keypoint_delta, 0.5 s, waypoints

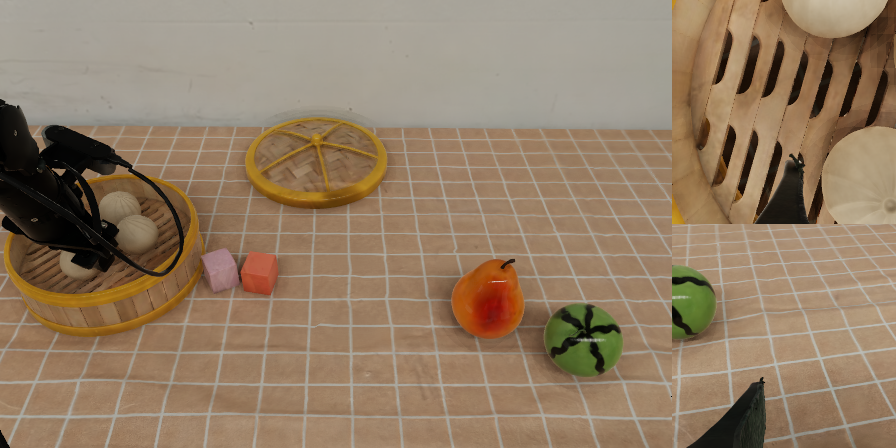R 374 397 155, 20 40 90, 98 -6 -19, 100. L -296 462 469, -3 93 37, 90 18 -40, 67. Camera 525, 1 67 74, 100 -1 0

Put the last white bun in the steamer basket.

R500500500500500500500499500 L502437468502502501495499505
